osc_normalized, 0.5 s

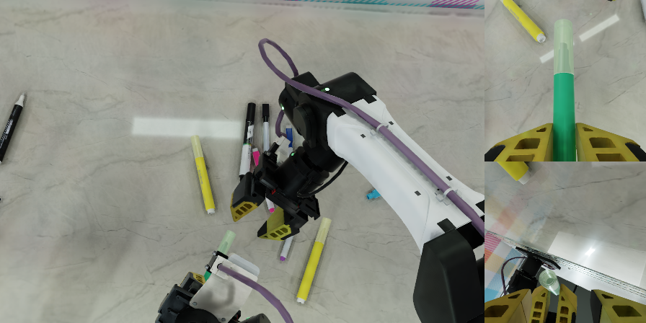R 304 -6 86, -50 59 -63, -39 -81 -45, 41. L 212 55 83, 62 -1 -79, -40 -87 -30, 14. Camera 149 3 755, 35 1 -94, 4 -100 0

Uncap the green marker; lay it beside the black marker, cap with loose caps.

[-0.069, 0.044, -0.019, 0.004, 0.004, 0.003, 0.12, -0.003, 0.003, -0.006, -0.003, 0.006, -0.004, 1.00]
